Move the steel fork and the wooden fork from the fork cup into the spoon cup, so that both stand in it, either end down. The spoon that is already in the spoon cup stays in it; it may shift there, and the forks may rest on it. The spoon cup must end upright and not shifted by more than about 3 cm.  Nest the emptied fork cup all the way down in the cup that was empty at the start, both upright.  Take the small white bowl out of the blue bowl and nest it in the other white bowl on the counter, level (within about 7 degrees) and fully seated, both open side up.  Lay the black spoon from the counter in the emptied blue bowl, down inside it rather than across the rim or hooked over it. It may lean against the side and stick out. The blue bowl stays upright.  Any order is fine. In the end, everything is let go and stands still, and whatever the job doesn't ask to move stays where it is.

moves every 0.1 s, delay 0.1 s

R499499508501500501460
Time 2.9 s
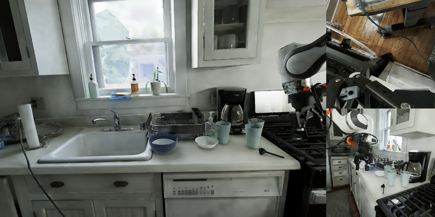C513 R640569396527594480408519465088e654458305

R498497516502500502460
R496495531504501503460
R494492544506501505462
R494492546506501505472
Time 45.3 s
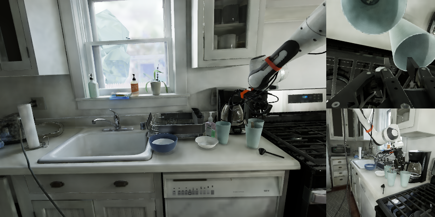C513 R640575481524595518473489596030e637468360

hold
R502509500
R504517502
R504517502
R504521504
R504522507
R504522508
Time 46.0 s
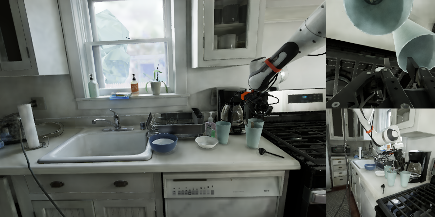C513 R641578480525595516473491596030e637469361

R503520509503500502500
R503519509503500502500
R503517509503500502500
R502517509503500502500
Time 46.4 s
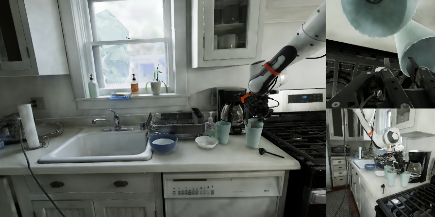C513 R642582481525595516473491596030e636470363

R502517509503500502500
R501517508503500502500
R501514507502501502500
R500511507502501502500
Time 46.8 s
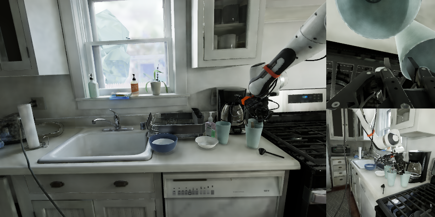C513 R642584481526595516473491596030e636471364

R500509507503501502500
R499507507503501503500
R499507507503501503500
R499507507503501502500
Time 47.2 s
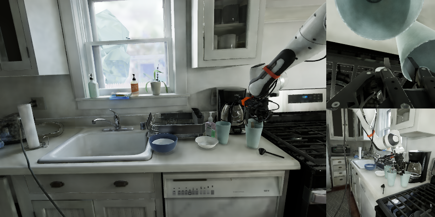C513 R643585482525595516473491596030e636471364

R499507505
R499506503
R498504501
hold
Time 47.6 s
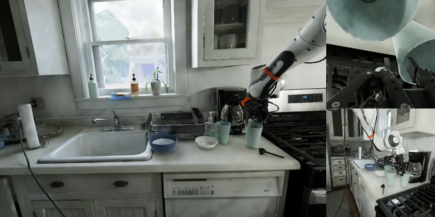C513 R643587483524595518474488596030e636472365

hold
R499498499
R499498499
R499498499
R499498499
R499498499
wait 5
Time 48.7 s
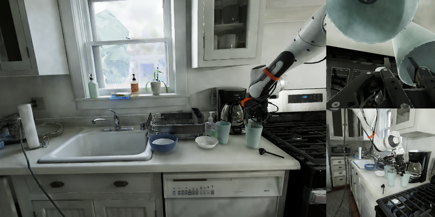C513 R642587483524595519474488596030e636472366

hold
hold
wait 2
R501501499499500500470
R501500499499499500470
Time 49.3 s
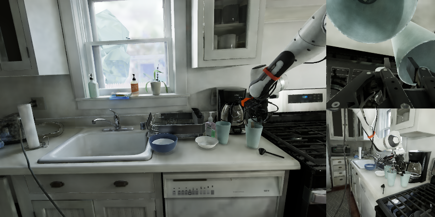C513 R642587483524595519474488596028e636472365

R501500499499499500472
R500500499499499500482
R500500499499499500491
hold
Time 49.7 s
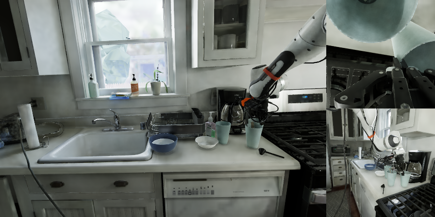C513 R642587483524595519474488596004e636472365

R500490499
R500480499
R499460501499496498497
R498442503499493496497
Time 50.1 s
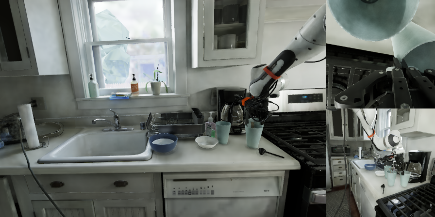C513 R643585483524595518474489596004e637471364

R496427505499490494497
R496420506499489493497
R494419505500488491497
R493420506500488491497
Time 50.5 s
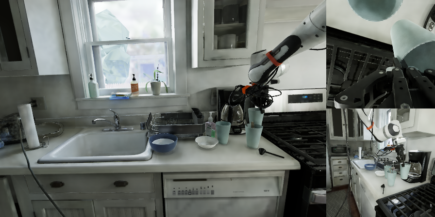C513 R641565483525595518465491593004e639467358

R487424506499487490497
R483426506499487489497
R469435506499487488497
R457444505499487488497
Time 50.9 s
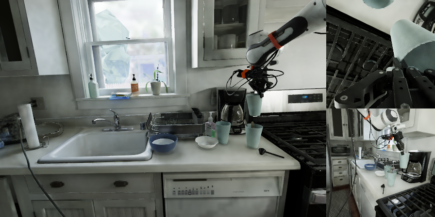C513 R636542482529593521453495588004e639464352

R451465505500488490497
R451481505500489492497
R455493506500491493497
R471498509500494494497
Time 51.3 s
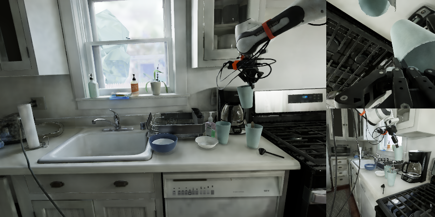C513 R621531480532592523442499581003e637463350

R471499510501493496497
R467499511501491498497
R460498509501489500497
R467498510501492500497
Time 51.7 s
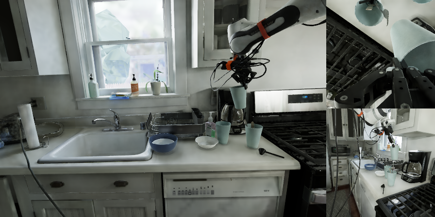C513 R609531478530592525434501575003e634464350

R463504510501489504497
R459510511500485508497
R466510513501487507497
R476521514501487508497
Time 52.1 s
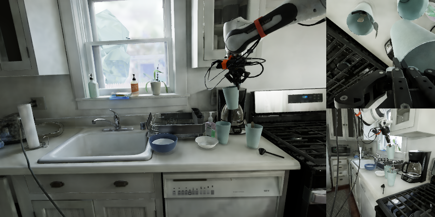C513 R600531477524594526427499568003e633464350

R485529514501487508497
R490534514501488508497
R494531512502490506497
R496526511502492505497
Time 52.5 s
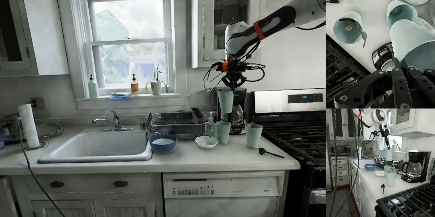C513 R595539479513595527418494558003e634464351

R496521510502493504497
R496518510502495504497
R497515510503496504497
R498514511503496503497
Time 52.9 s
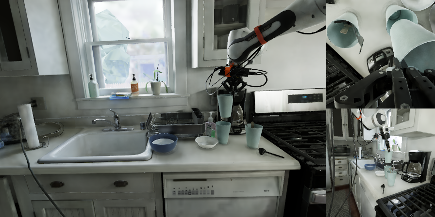C513 R595544479509596527416492553003e634464351

R498513510503497503497
R498513510502497503497
R498512510502497503497
R498509510502498502497
